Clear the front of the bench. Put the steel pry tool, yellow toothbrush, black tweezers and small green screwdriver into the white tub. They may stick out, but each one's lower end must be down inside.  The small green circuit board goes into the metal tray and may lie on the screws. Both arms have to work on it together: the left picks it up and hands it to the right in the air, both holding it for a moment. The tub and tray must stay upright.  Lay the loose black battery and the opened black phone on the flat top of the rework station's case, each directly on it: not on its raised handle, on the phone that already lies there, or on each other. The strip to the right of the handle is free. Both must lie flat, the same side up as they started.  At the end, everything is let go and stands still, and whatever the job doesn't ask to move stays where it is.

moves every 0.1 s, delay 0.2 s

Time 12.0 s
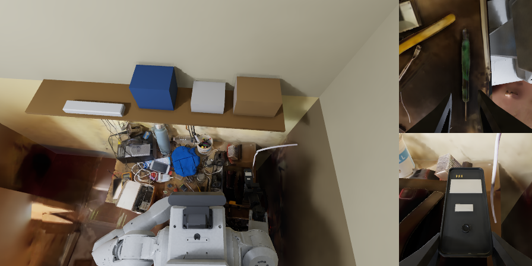C563 R579822319499552585600502499050e557790166 L485857289534594494481501402028e382794227

R498524501 L507522494
R500512503 L506513498
R500510502 L504510500
R500505501500500500514 L502506501501500501472
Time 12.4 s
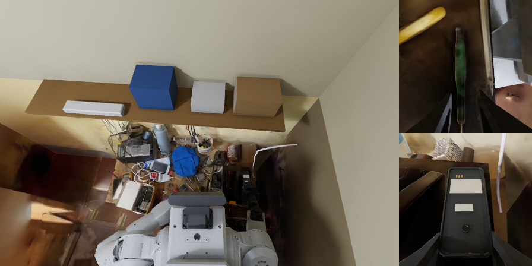C563 R578833318499556583600503499050e557790167 L487867288535593493480501402028e384795225

R499503501500500500514 L501503500501500501472e504502496
R499503500500500500513 L501501498499500500486e503502496
R499503500 L501501497499500500492
R499503500 L500501498500500500492
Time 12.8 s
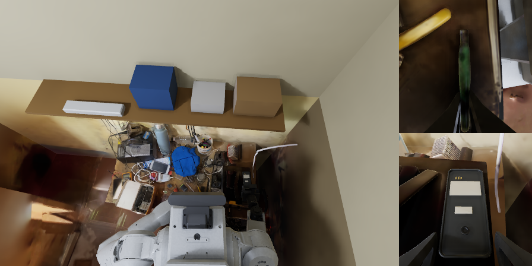C563 R578834319500555584600502499063e557791167 L488868289534594495481502402009e386796225

R499503500 L499501499500500500492
R499503500
R499490498 L500491501
R500477495 L500481503
R497453493501498501500 L502460511500500498492
R494437491502495503500e502490488 L502444519500500497492
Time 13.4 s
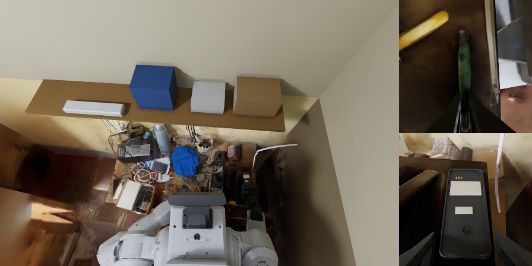C563 R577830319499555583600502500063e557790167 L488866288535594494480501402009e386796226

R473441497507485508474e513492492 L504439535500501490492
R455451504510477513474 L506443542499501483492e501502516
R446470507511471514486 L506451546497501478492e508507513
R447476510513471513500 L510456545495502475492
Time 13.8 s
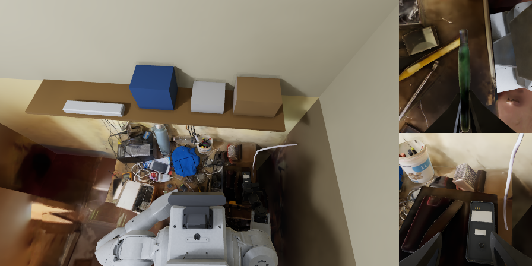C563 R567809318477547585597514519034e562789166 L490843298547588490479500402009e385796231

R447485512514471512500e531515528 L515459544494503472492
R448488514515471510500e528521537 L513459551495502471492
R450494515516471508500 L511458555495501471492
R453497514517472507500 L512459553494501471492
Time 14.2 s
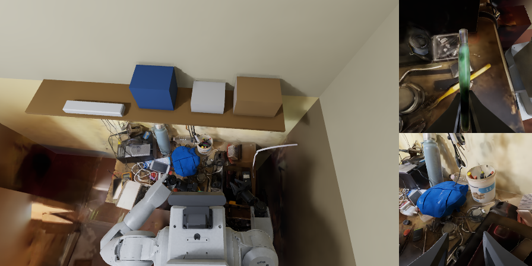C563 R544802321436523573577522560036e575792173 L494827315575563481475500403009e391800238

R475498511511483503500 L510475533497501482492
R477499510511485502500 L508482524499500488492
R481498505509488502500 L504491509499501494492
R473503507509484503500 L504487515498501491492e504500515
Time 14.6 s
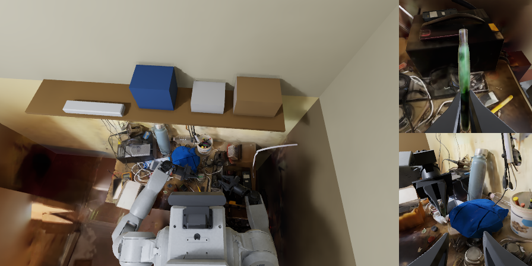C563 R529801325415506553553513584036e583799189 L497815330589539476474502404009e400804246

R481498508510488502500 L502490512499501494492e498498513
R479500508510487502500 L501492509
R479499507510487502500 L499499503
R487501505505491501500
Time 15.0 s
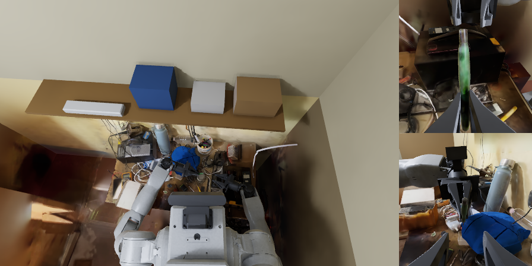C563 R519802327407498536536504593036e585803199 L498811334592530475473501404009e402805250

R498497506503498500500
R503496502
hold
hold
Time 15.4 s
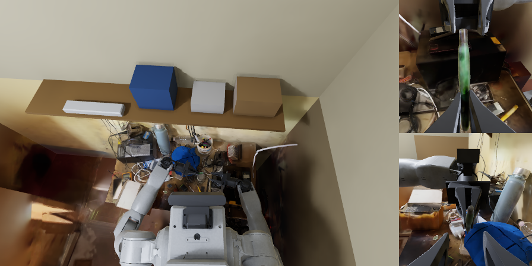C563 R515803328404495528528499596036e585805206 L498812334592530475473501404009e402805250

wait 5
R486498506498499501500
R472496512496498501500
R470495513498498501500
R476493512
R488497506500500501465
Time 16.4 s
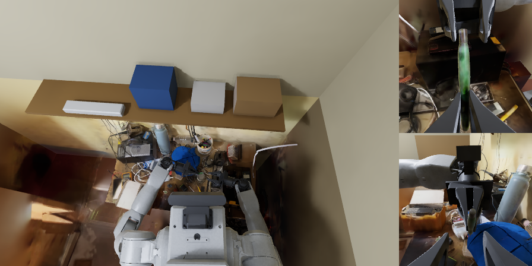C563 R508802330403496525525503597036e584806209 L498812334592530474473501404009e402804250

R496499503499500500465
R498500501499500500479
R498500501500500500494
R498501500500500500494
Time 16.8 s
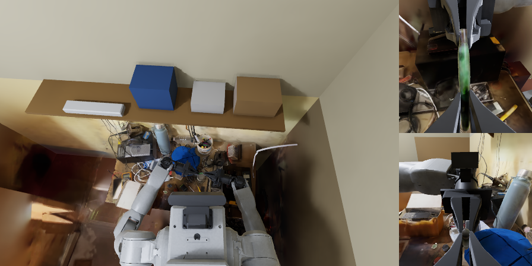C563 R506801332404495526526502596007e581808212 L498812334592530474473501404009e401804250

R498500500500500500494
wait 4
L499499501500499500520
L497498501500499500520
R503494510498501494494 L488496503500500500517
R508488522496503487494 L479494506
R511477536496504481494 L467501500507505509500e465481509
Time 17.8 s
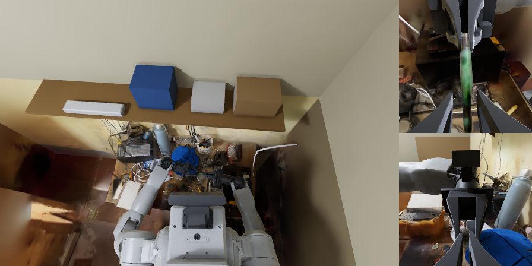C563 R505802332404499527526504596007e582808214 L497811333592530475473501404027e399803251

R510479530499503486494 L477505497507505509500e467481509
R510479531500503486494 L471510492511509514500e461476511
R508487523498502488494 L478506496508506510500
R506489531498502489494 L480511491511508514500
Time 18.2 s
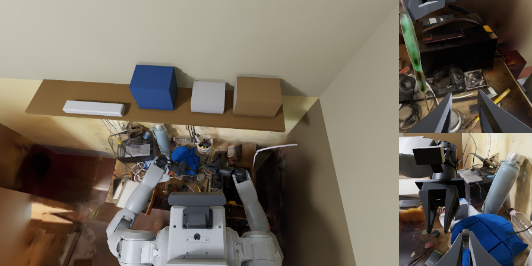C563 R508796344407521531532504595007e587808226 L488813332586541471466506406028e391799252

R506489530500502493494 L490508493507506509500
R508491537499502492494 L486514485510510514500e474480509
R506493530499501493494 L489508493507506509500e478482509
R507496543499502492494 L482514489512510516500
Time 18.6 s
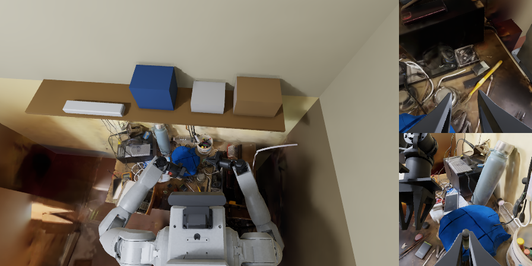C563 R510793354411533532535503594007e590807239 L483817329576557469456511411028e383793255

R507494556499502491494 L479516488516512520500
R507497568499502491494e500486567 L479521481518515523500
R506496573499502492494e497482570 L480520479517515522500e478479506
R507497578499502492494e494479572 L478524479517515523500e480480505
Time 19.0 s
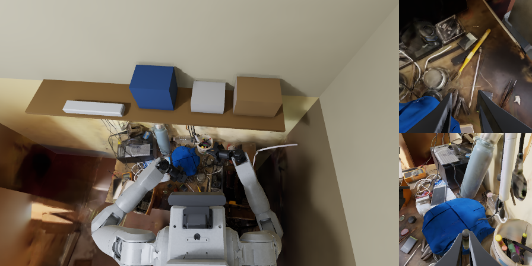C563 R511794370415542532537502593007e591805255 L477824323553580473439515422028e375786257

R507497582499502492494e490475573 L477523482518515523500
R506496573499502494494e489476564 L478526485518514523500
R504495564499502495494e489477555 L480531481517515523500
R503493542500501497494e492484536 L487540483512511516500
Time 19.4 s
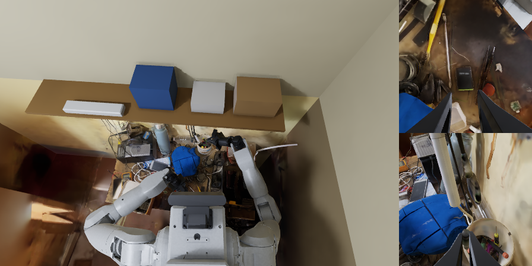C563 R513796391420550533539502592007e590799274 L468835315519598490420509441028e370781258

R503491521e497492518 L492545488507506509500e503504495
R500494504 L495539497503502504500e504505498
L497530501
L501513505
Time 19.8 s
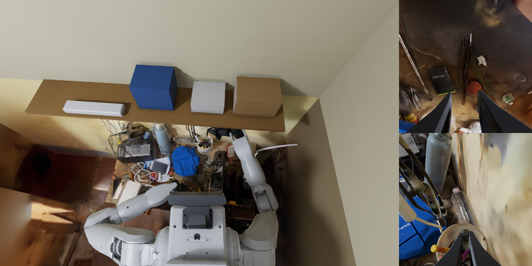C563 R514793402422553534540500592007e588795284 L463853308500600501412501452028e370782255

L502505502
hold
hold
hold
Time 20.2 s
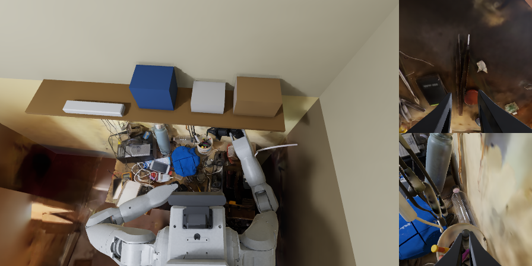C563 R514794402422553534540500592007e587795284 L463856310501600501413501451028e371783256

hold
R499511500 L498514509
R498522500501500499494 L494529518499502500500
R497537500 L492531514
R495545500 L497524506
R495548500 L501514499
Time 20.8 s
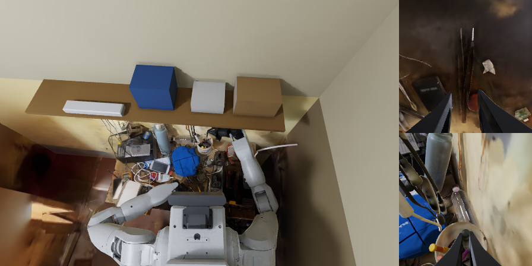C563 R514800402422552534539499592007e586796283 L461865315501600500412501452028e373784256

R496547500 L502509498
R497541501 L500507499
R497537501 L499507500
R497531501 L500507499
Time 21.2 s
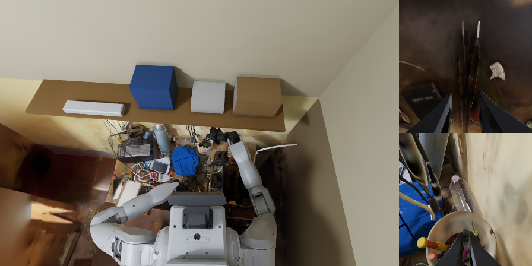C563 R513818402422552534539499592007e583799280 L462868315501600500412501452028e374786257

R498533500 L500507498
R500528500 L500506498
R499518501 L500506498
R499507501500501500520 L500506498500500500472
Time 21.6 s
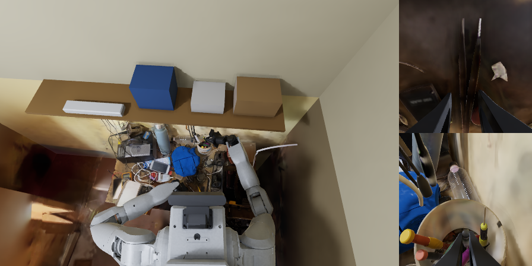C563 R512830403422553533539500592007e581800279 L462869315501600500412501453028e375786257

R499501502501500500520 L500506498500500500472
R500500501501500500516 L501504497500500500485
L500503497500499500486
L499504497500499500486
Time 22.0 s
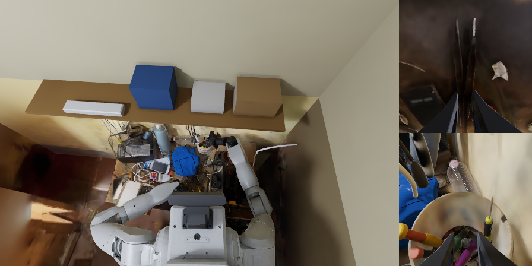C563 R512831403421552534539499592026e580801279 L462868316501600501412501453015e375786257

L500504497500500500486
L499504497
R504489499 L501494498
R509478497 L503484499
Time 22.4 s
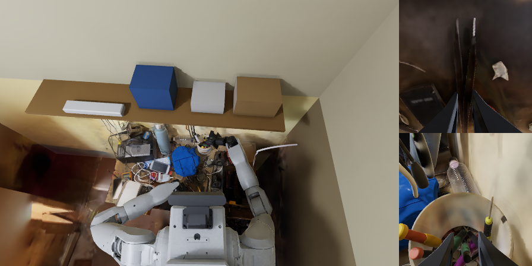C563 R512832403422552534539499592026e581801278 L462869316501600501412501453015e375786257

R516458490 L506463502499499499490
R527445487500501501500 L509446507498498498490
R524446469500500506518 L516440517495492493490
R515458454499500510518 L522443522492486488490
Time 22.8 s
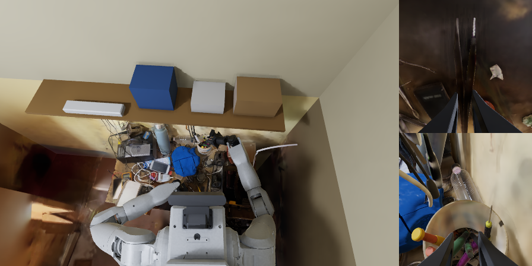C563 R515817399421551534539500592026e585801274 L466858313503600498412501452015e375786258

R504480442497499512511 L527450520489483484490
R499498455497499508500 L519472511493490490490
R497498457498499509500 L520474509492490489490
R499493469499499507500 L513485503493493493490e501498509
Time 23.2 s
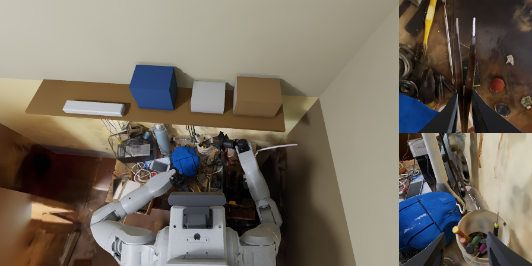C563 R519804382415540534539506592043e591803262 L475838322523597489424510436015e376785263

R499489464501499509500 L519476511491489489490e503499511
R499497468501499507500 L510484511495492494490
R497498459501499509500 L515475516492488489490
R498500466501499508500 L512485508494492493490
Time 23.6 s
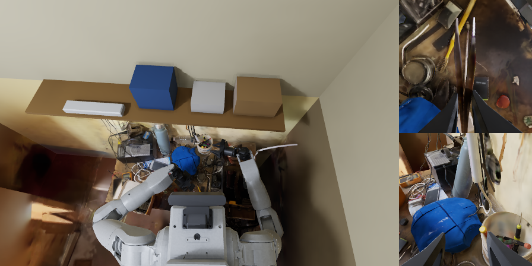C563 R519800370410530533537508592043e591806248 L481831323536591480434510425015e378786265

R497500460503498509500 L520479510491489488490
R497502467503498507500 L512488506494493493490e502501503
R497501460504498508500 L519479509491489488490e506504502
R498503466503498507500 L511486507495492493490
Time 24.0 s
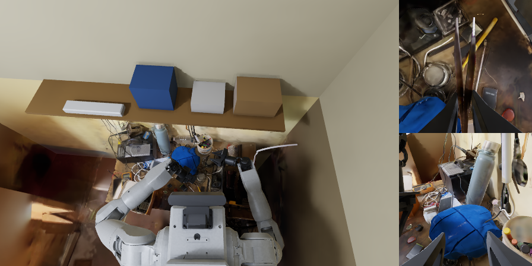C563 R518800356407519533534508594043e590807234 L488824327552582477446510416015e381788266

R498504458505498508500 L516477514492488489490
R498506467504498506500 L512487506494493493490
R498506459505498508500 L521478508490489488490
R499505467505498506500 L513487506494492493490
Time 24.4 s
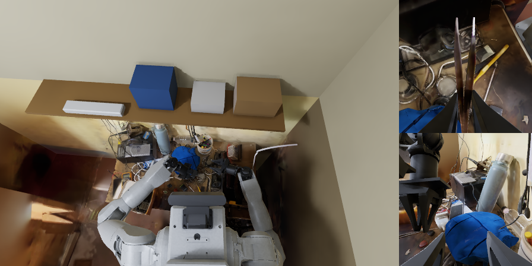C563 R517801343405507531531505595043e588807220 L493816330565573477460506409015e383790266

R499504468505498506500 L513485506494493492490
R498505468504498506500 L513487505494493492490
R500502480503499504500 L509489505495494494490
R499501491 L504496501498498498490
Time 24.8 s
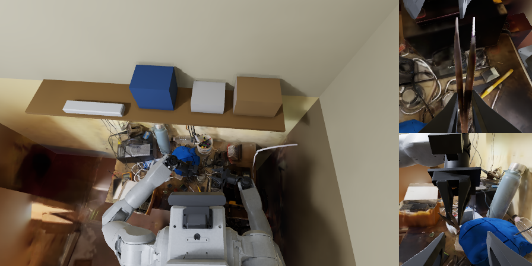C563 R516802330404497528528499596043e587805209 L498811333574563479471502404015e387793264

L501499498
R500498501
R500498501
R500498501
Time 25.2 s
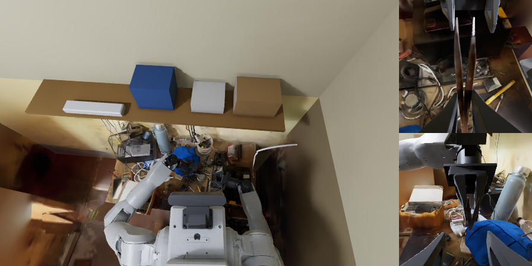C563 R516804327404496528528500596043e586805205 L500809334576561480473501404015e389795264

R500498501
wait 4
R490492507498499500500
R479484514496498501500
R475484514
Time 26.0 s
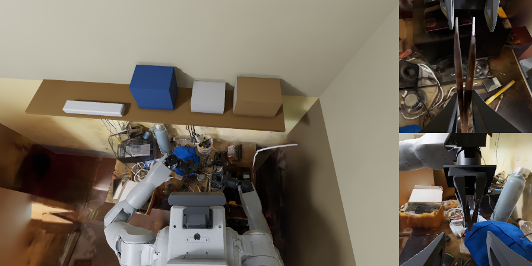C563 R515803328404496528528501596043e585805207 L500809334576562480473501404015e389795264

R478491509
R488499504500500500460
R495503500499499500460
R500503500499500500472
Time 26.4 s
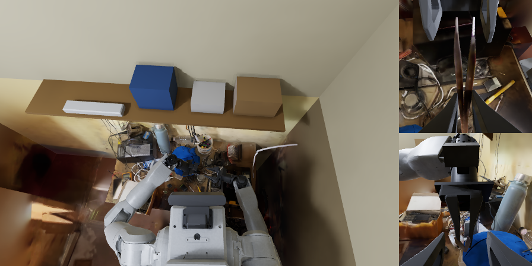C563 R507797332404495526526502597029e583808212 L500809334576562480473501404015e389795264

R500503500499500499485
R500503499499500499485
R500503499499500499485
R500503500
R500502500
R500502500
R500502500
hold
L498499501500500500520
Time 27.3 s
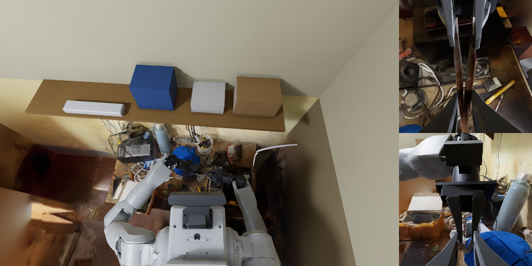C563 R507798332404495526526502597016e582808212 L500810334576562480473501404015e389795264

L497498501500500500520
R502496510498502494490 L489492503500500500518
R504489519497502488490 L481485505
R507481533497503482490 L475500499507507510490
R505482527499502487490 L483507496507507511490
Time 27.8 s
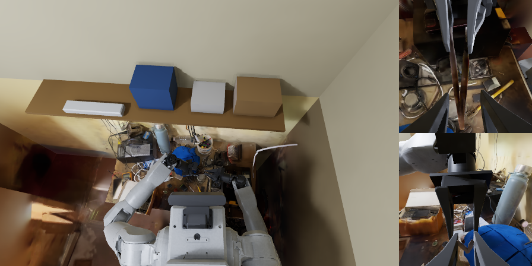C563 R507800335404505528529506596016e584808216 L497807335576561479473501404033e387793264

R505481529499502487490 L484514492509510515494
R503489520498502489490 L490507495505506509500
R502490529499501489490 L490520490509510516500
R502489527500501493490 L494514494507506511500
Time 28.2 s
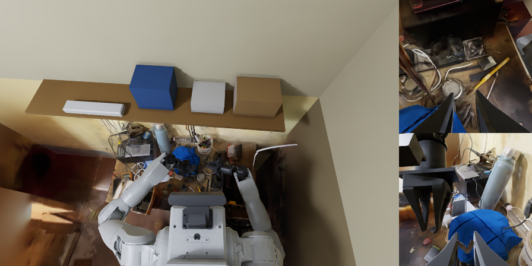C563 R509796346409526531533504594016e590807229 L491812332562576478461505408023e382789267

R503491536499501492490 L494523488510510516500
R502492529499501493490 L496513494506507510500
R502496542499501493490 L494525489509511516500e495488517
R503494554499501493490 L493531488513513521500e498488521
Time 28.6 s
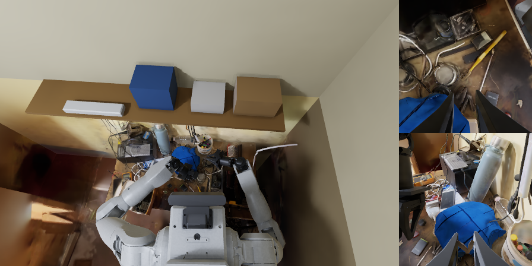C563 R511794358413537533536503593016e592806243 L488821327543588482449507414023e380785272

R503496566499501492490e497487566 L491546484517517527500
R502495570499501493490e494483569 L493545485515516525500
R501495574499501493490e491480570 L499547490510511516500
R502497578499501493490e487477572 L502550494506506509500e512507505
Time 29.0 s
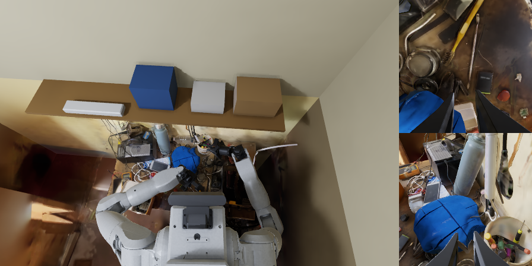C563 R513794376417545534538501592016e592803261 L484838321510599496431504428023e381783277

R500495569500501495490e486478563 L500542500503502504500e508505502
R499493559500500496490e487479554 L498533501
R498492537e491485535 L500514506
R497491516 L502504501
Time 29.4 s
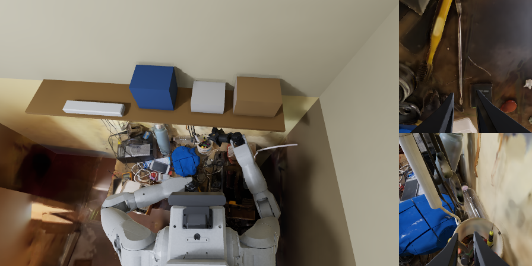C563 R514797398422553534540501592016e589798277 L484855319500600500427500432023e385786278

R496494501 L502499499
R497500497 L502500499
R497500497
R497499498
